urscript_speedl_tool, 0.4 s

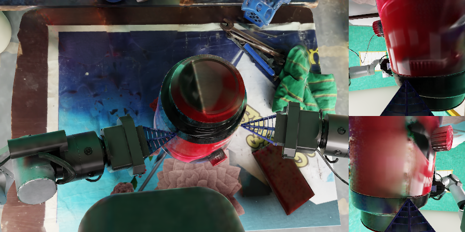R 218 780 146, -93 33 16, -17 -1 -99, 0. L 56 771 121, 91 31 26, -27 1 96, 0. Camera 977, 8 98 21, 100 -8 0

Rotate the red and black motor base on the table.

speedl(in_tool([0.010, -0.027, -0.027, -0.02, 0.01, 0.00]), a=5) # right
rq_move(255) # right
speedl(in_tool([-0.008, -0.028, 0.035, -0.15, -0.03, -0.05]), a=5) # left
rq_move(255) # left
